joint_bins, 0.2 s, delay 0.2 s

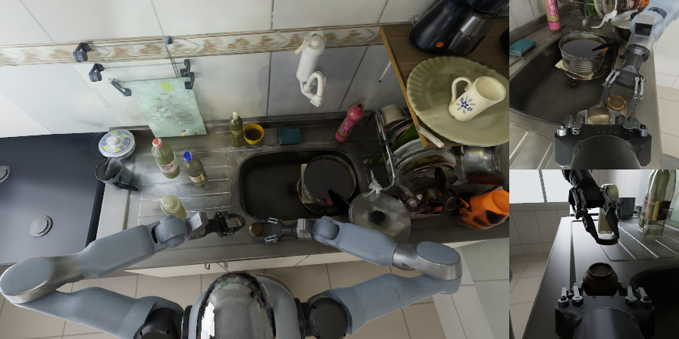R joints -145 -15 75 121 55 14 -22, 307 -47 167, 15 90 -41, 99 -16 -1, 59. L joints 118 24 -74 -135 -81 19 7, 331 8 238, 22 -73 -65, -96 -29 0, 43. Camera 70 -37 1266, 43 -2 -90, -7 -100 -1

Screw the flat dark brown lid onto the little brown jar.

128 128 128 128 128 128 128 102 135 144 121 123 115 124 108 75
